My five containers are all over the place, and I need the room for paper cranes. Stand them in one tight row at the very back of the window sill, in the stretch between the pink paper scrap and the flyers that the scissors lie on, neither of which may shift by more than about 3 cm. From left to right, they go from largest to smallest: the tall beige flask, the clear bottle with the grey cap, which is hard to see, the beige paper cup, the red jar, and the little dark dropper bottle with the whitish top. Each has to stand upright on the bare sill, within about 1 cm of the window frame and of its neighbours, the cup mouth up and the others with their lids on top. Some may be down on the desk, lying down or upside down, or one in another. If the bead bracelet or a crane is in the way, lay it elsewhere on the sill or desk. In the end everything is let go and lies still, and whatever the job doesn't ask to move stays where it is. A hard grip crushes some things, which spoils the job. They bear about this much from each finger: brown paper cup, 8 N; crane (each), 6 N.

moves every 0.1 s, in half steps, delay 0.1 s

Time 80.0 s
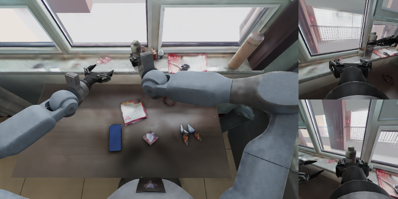C565 R479643388469538587595501533048e580582291 L440657373532539586594499465103e363605237

R466504536500498500490e470526517 L486496497
R460504548e463534520 L483496493
R455506552 L478496493
R469502539 L486494497
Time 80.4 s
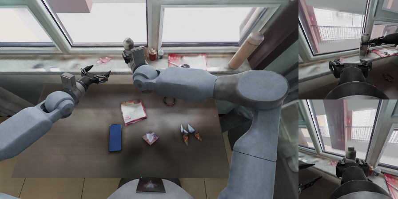C565 R470646395468539587594501534048e572587295 L437657372532539586594499465103e362606234

R489500540 L490496497
R500504542 L490496497
R504506539e496530508 L489496498
R503504533e500532506 L490496497
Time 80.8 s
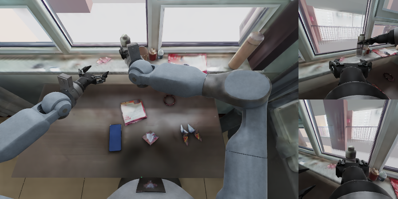C565 R468647402468538587594501534048e566590297 L435657371532539586594499465103e362606232

R501504527 L491496499
R502500523 L494496500
R500498517 L496496499
R501498515 L496496499
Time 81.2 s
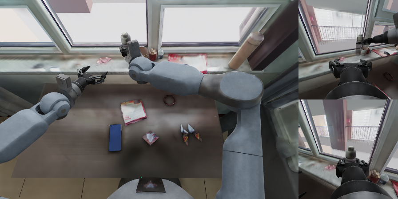C565 R468648406469538587594502533048e565595298 L434657371532539586594499465103e362606230

R501498515e503518503 L496496499
R500498513e505522502 L496496499
R502502512 L496496499
R507500512 L498496501
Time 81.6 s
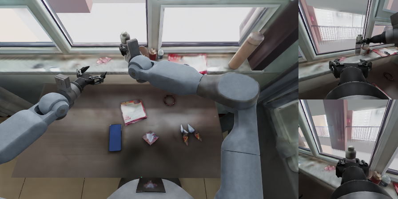C565 R467648408469538587594501534048e565597298 L433657370532539586594499465103e361606230

R503498509 L498496501
R501496504
R501496502
hold
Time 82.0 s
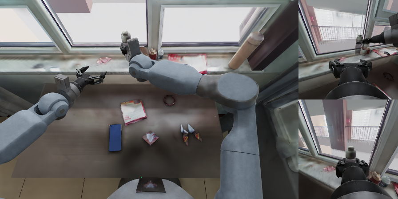C565 R468648409469538587594502533048e565598298 L433657370532538586594499465103e361606230

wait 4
R505504509
R507508514
R512514515
R509514512
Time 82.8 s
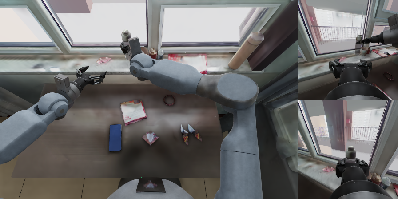C565 R469649411468538587594501534048e565599298 L433656370533538586594499465103e361606229

R505512507
R503510503e504522501
R503514501e505526502
R505516502
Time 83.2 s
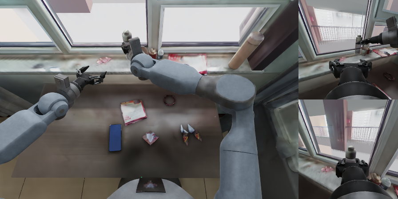C565 R469650412468538587594501534048e565601298 L433656370533538586594499465103e361606229

R506514504
R504510505
R503508501
R503504501
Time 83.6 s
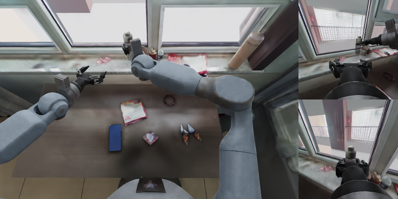C565 R470652413469538587594501533048e565603299 L433656370533538586594499465103e361606229

hold
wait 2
R500502500500500500521
R500502500500500500521
R500502500500500500518
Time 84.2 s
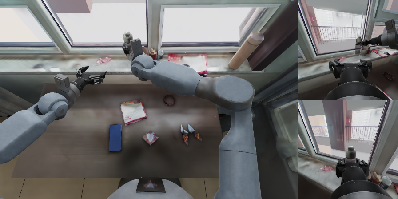C565 R470652413469538587594501533062e565603299 L433656370533538586594499465103e361606229

R500502500500500500506
hold
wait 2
R508488476
R516478456
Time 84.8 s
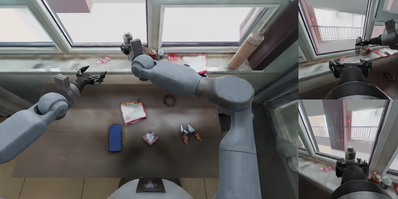C565 R470652412469538587594501533067e567602298 L433656370533538586594499465103e361606229

R510476458
R506452457
R510426452
R506438470e530480489
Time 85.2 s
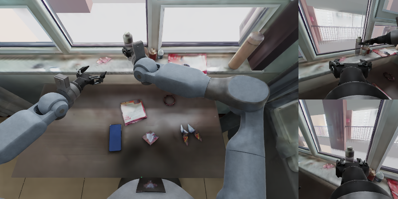C565 R474643403469538587594501533067e573598297 L433656370533538586594499465103e361606229

R495476487e511500496
R496504495
hold
hold
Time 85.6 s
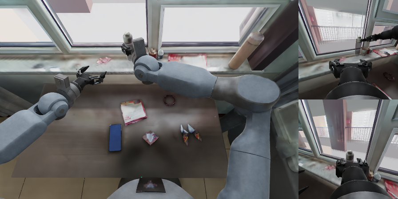C565 R474641402469538587594501534067e577596295 L433656370533538586594499465103e361606229

hold
R528492490
R557486481
R571482479
R543486482
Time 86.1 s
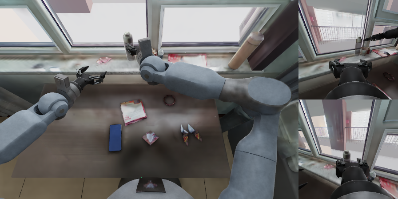C565 R484638399469538587594502533067e584595292 L433656370533538586594499465103e361606229

R540490481502498499500
R554488478
R571484479503500501500
R543488482
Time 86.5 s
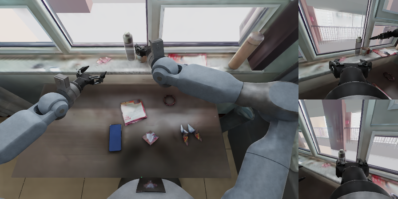C565 R495636396469537588594501533067e594594287 L433656370533538586594499465103e361606229

R542490481502500499527
R553486476502498499527
R569482479502500499518
R546488486502500499505
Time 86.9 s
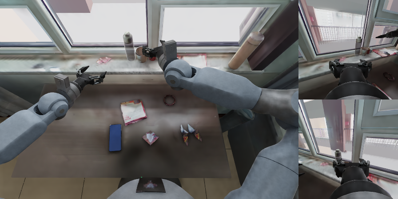C565 R506633392469536588594501533094e604593280 L433656370533538586594499465103e361606229

R543488482
R556488478
R571484479
R545488484
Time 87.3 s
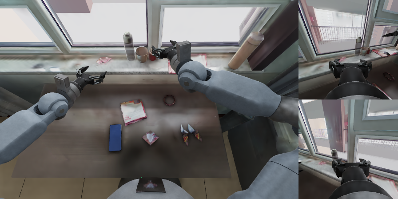C565 R517630388468535588594501533094e613593272 L433656370533538586594499465103e361606229

R545488484503500501500
R555488482
R572488480
R546490486
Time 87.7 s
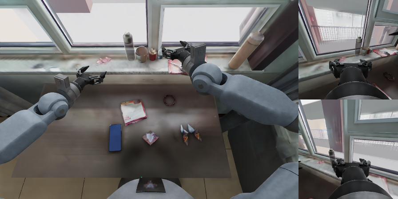C565 R528628385468534588594501533094e621593263 L433656370533538586594499465103e361606229

R546490486
R556490484502498499500
R576486485
R549494489
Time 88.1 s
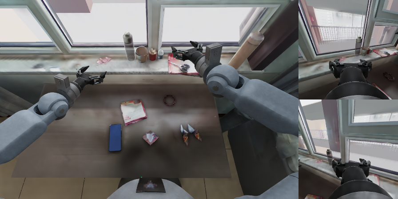C565 R540626382468533589594500534094e627594253 L433656370533538586594499465103e361606229

R547492489
R558492485503500501500
R576490487
R550496490
